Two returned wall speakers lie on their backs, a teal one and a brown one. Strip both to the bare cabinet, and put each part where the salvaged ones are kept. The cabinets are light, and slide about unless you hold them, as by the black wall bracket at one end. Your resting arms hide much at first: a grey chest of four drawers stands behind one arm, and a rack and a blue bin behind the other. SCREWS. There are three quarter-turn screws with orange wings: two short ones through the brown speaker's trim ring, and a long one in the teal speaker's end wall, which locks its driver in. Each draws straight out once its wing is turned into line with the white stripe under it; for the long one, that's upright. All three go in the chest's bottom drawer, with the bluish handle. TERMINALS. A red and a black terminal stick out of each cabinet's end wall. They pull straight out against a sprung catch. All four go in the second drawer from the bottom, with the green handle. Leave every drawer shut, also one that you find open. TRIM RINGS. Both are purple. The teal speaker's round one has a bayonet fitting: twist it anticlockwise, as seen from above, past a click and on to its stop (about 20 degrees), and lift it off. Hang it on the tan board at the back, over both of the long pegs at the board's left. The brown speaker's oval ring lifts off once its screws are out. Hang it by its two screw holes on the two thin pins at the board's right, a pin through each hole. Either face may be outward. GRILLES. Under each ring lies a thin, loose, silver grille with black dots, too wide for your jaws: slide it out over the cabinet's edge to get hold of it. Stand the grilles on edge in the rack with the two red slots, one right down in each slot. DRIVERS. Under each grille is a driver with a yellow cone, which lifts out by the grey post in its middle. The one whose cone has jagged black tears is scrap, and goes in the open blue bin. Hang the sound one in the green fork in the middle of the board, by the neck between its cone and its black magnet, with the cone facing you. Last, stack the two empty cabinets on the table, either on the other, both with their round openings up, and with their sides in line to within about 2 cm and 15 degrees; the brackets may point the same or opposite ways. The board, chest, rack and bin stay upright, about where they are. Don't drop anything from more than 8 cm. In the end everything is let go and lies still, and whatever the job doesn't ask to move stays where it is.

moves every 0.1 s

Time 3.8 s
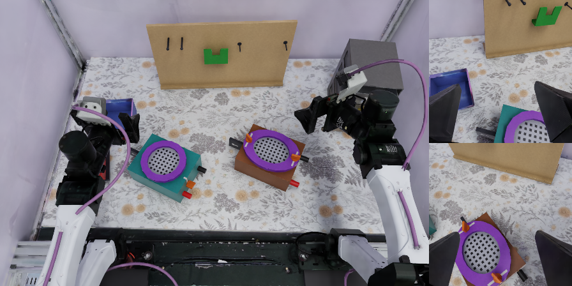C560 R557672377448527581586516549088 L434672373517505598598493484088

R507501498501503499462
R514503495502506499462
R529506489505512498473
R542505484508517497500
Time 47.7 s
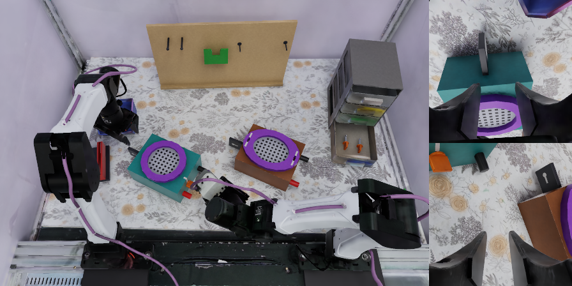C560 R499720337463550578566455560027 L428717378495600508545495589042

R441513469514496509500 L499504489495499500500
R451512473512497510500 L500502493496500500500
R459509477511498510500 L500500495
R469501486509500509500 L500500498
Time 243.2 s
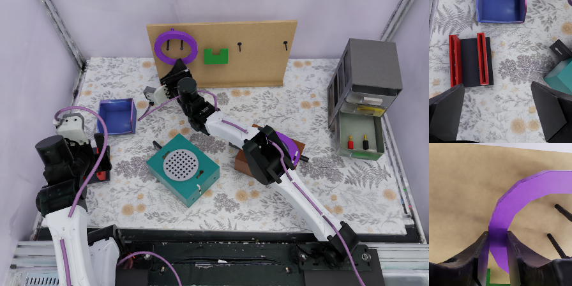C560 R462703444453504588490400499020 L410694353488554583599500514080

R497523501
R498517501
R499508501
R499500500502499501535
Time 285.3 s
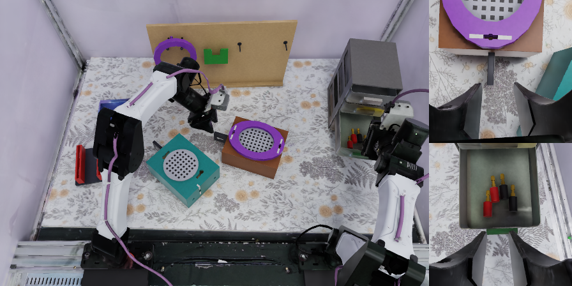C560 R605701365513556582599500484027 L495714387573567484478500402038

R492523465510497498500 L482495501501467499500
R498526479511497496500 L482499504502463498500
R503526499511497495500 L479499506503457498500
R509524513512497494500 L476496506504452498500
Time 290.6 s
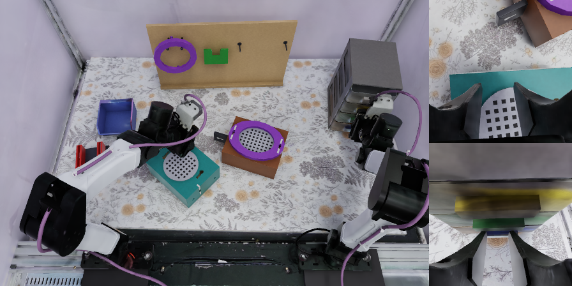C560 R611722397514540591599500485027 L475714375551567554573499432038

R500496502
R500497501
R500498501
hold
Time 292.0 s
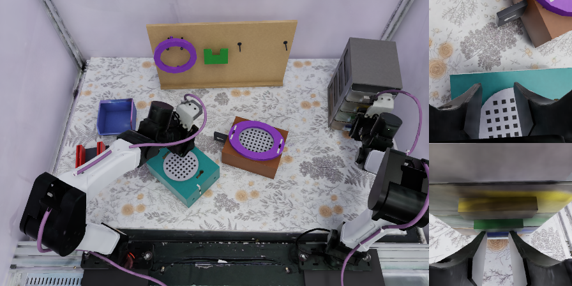C560 R611721398514537592599500485027 L476714375551566554573499432038

R483505469494495500516
R472506462490491500516
R457502467486485499512
R445506472481479498500
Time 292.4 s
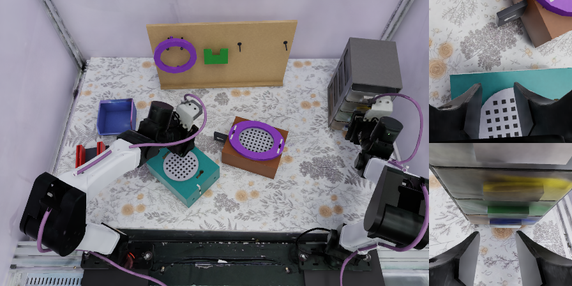C560 R605716392510537592600497491042 L476714375551566554573499432038

R432511476475474498500
R430510478473472497500
R430502478474471495500
R429498475474470494500
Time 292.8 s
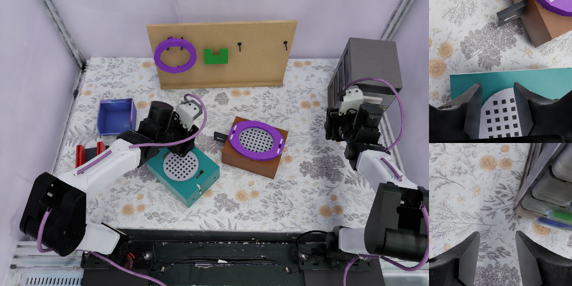C560 R584712391488551585598493519042 L476714375551566554573499432038

R429500469474469492500
R430501465473468491500
R433506460473468490500
R435510457473468489500
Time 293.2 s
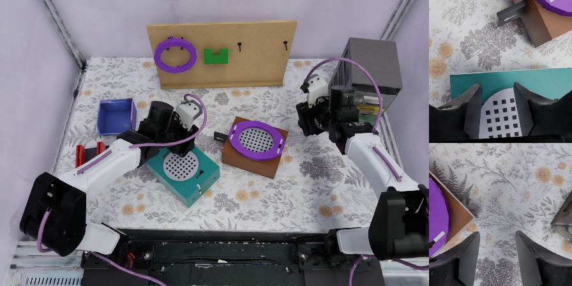C560 R560705389468563571586489549042 L476714375551566554573499432038

R438515452472467487500
R440515448473467486500
R443513446475467485500
R446511445476467485500
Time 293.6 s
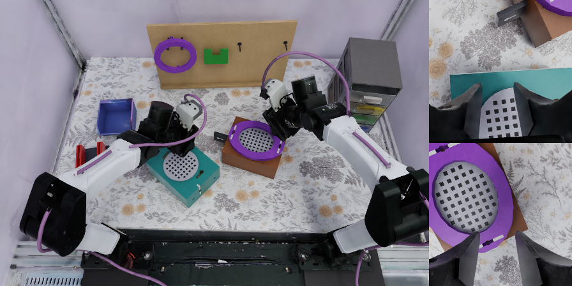C560 R537704380456577547563490577042 L476714375551566554573499432038

R453511450478470486500
R460510455480473486500
R474516463484479489500
R483521468486484491500
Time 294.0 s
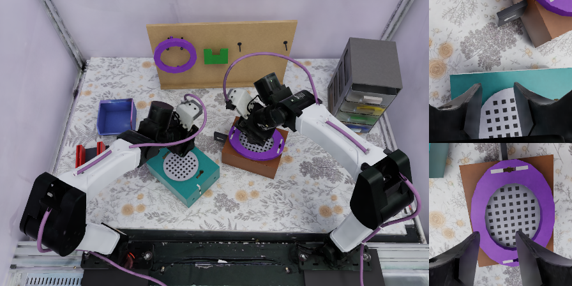C560 R521705373454584528541493591042 L476714375551566554573499432038

R497527473488490493500
R503528477489493494500
R507522480491496495500
R508519480491496496500
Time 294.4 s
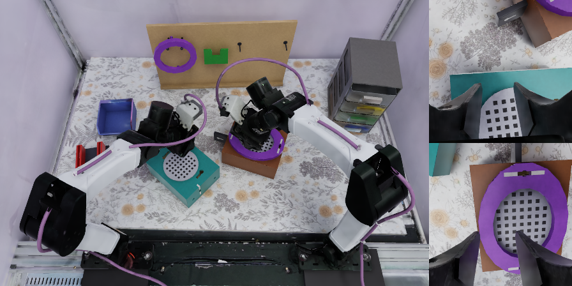C560 R519709371455586523537494593042 L476714375551566554573499432038

R508517480491497496500
R508515481491497496500
R508515481491497496500
R508515481491497496500
R508514482491497496500
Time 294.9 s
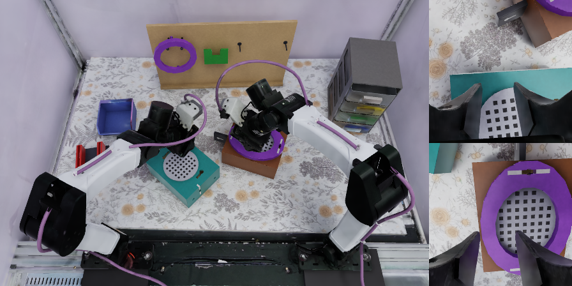C560 R519710370455587521536496593042 L476714375551566554573499432038

R507511484492498497500
R505507489495499498500
R503503493
R502500498
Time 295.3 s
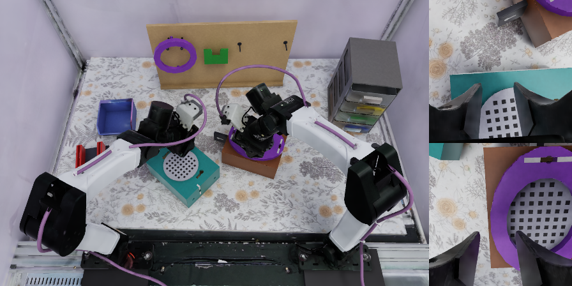C560 R521713366458589515534501594042 L476714375551566554573499432038

R500497501
R500496502
R499496502
R500496502
R500496502
R499497502
R499497502
R500497502
R500497502
R498505504
R496513506503500501500
R497521504502500501500
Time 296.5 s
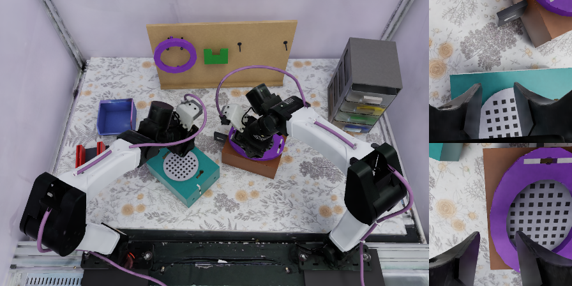C560 R521714366457589516534500594042 L476714375551566554573499432038

R500527501500500500500
R500520501
R499513502
R498508503
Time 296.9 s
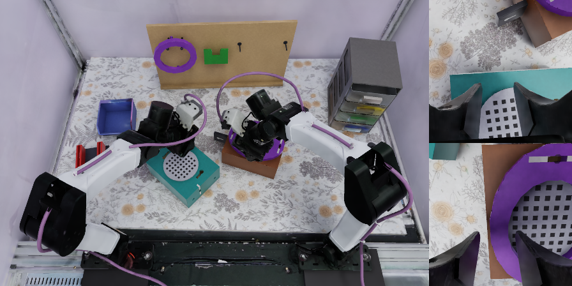C560 R521718366457589516534500594042 L476714375551566554573499432038

R499508502
R500508501
R500508500
R500508499
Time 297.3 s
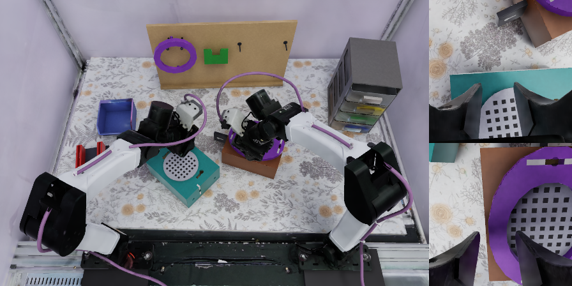C560 R521719367456588517534499594042 L476714375551566554573499432038

R501507499
R500506500
R500503500
hold
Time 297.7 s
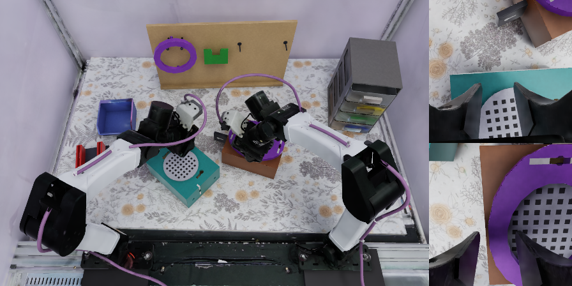C560 R521721367457589515534500594042 L476714375551566554573499432038

hold
hold
R500499500500500500460
R500499500500500500460
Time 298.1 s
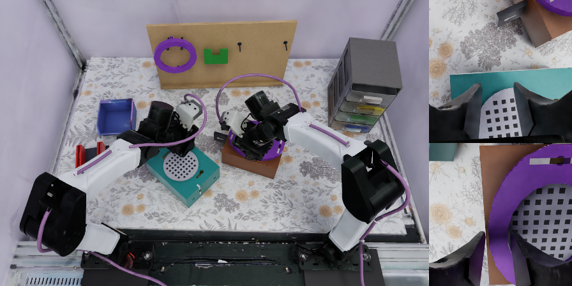C560 R521721367457589515534500594025 L476714375551566554573499432038

R500499500500500500470
R500499499500500500480
R500499499500500500480
R500499499500500500480
R501495498499500499490
R502490496
R502480496
R503471496
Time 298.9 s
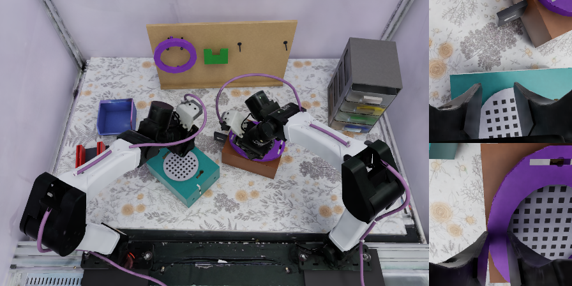C560 R521720366458590514534501594021 L476714375551566554573499432038

R500465499
R497462504503500502490
R496469505504500502490
R497477504503500502490
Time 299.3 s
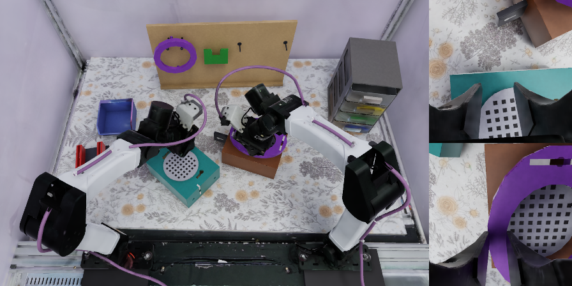C560 R521714366459590513534502594021 L476714375551566554573499432038

R498483502503500502490
R498483503503500502490
R497483505504500503490
R496483506504500503490
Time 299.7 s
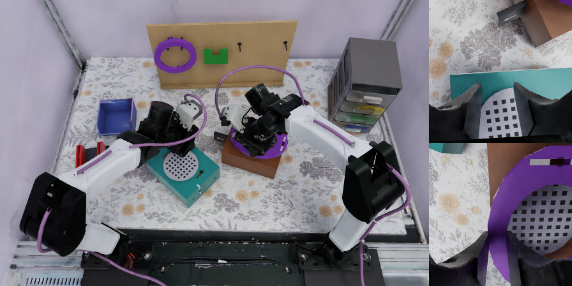C560 R522714365460591512534503594021 L476714375551566554573499432038

R496484506505500503490
R497487504504500502490
R499492502503500502490
R499495501
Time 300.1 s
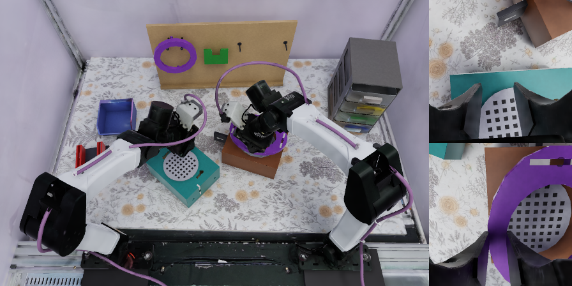C560 R521710366458589515534501594021 L476714375551566554573499432038

R499498501
hold
hold
hold
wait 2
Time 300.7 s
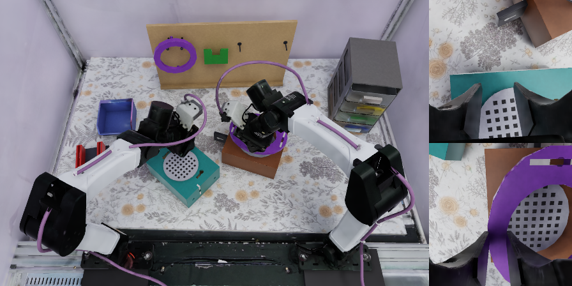C560 R521710366457589515534500594020 L476714375551566554573499432038

hold
hold
R500502499
R501502499
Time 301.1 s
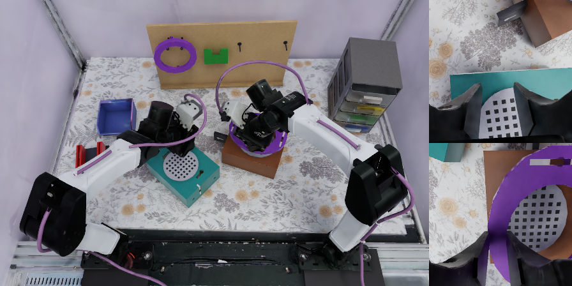C560 R521710367457589516534499594020 L476714375551566554573499432038

R501502499
R500500509505499500490
R498498520512497500490
R498496536523494500490
R500494549532492499490
R502492558538491499490
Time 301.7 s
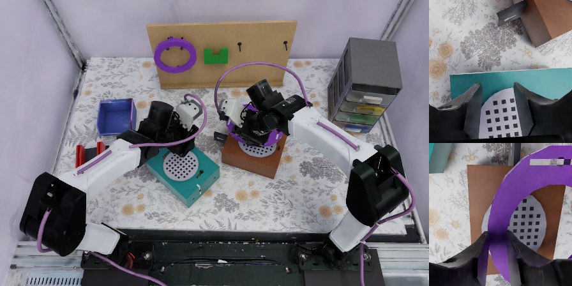C560 R519710374454584527528485595020 L476714375551566554573499432038

R502487564543490499490
R502483568544491499490
R504481568545493498490
R503478567544495498490
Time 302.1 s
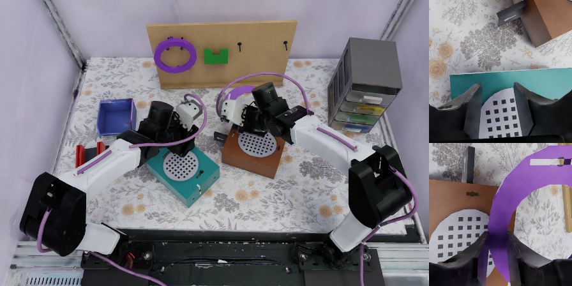C560 R518710388449571549519454587020 L476714375551566554573499432038

R503478565543496497490
R503478563542497496490
R504482562541499495490
R505488559539500494490
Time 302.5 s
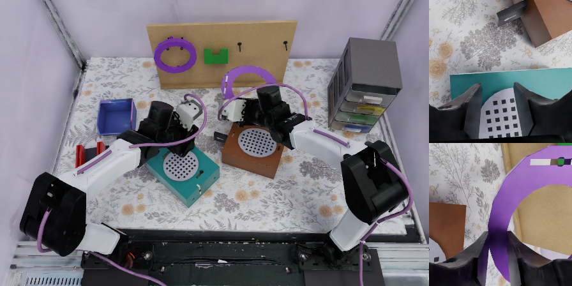C560 R517706403446551567514427567020 L476714375551566554573499432038

R507489556538502494490
R507486555538503494490
R508481554539504494490
R508480553540505494490
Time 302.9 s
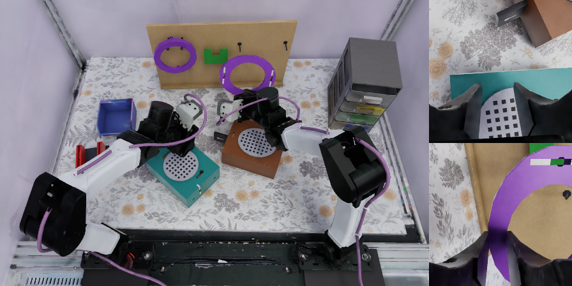C560 R517708416447533578508410544020 L476714375551566554573499432038

R509479552540506494490
R509479550538506494490
R509474548537506495490
R509470540532506497490
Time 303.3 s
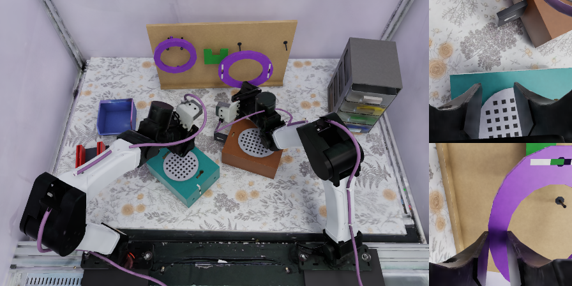C560 R517712429449516585502402520020 L476714375551566554573499432038

R509471531526505499490
R509473520519505500490
R508476513514504501490
R508481509510504501490
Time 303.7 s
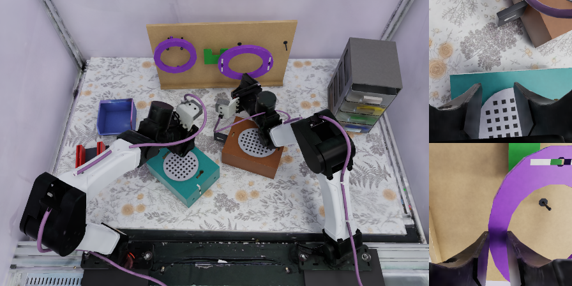C560 R517709433450506586500400507020 L476714375551566554573499432038

R508485508508504502490
R508487508507504502490
R509488508507504502490
R508490507506504501490
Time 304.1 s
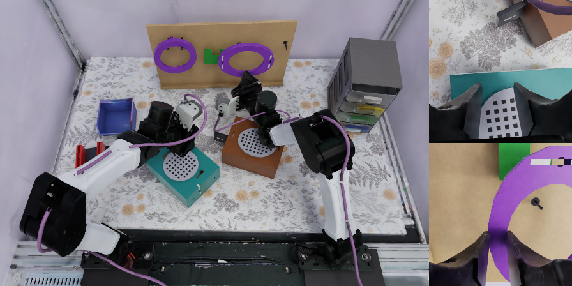C560 R517706434451501587502400503020 L476714375551566554573499432038

R507494505504503501490
R504498502
hold
hold
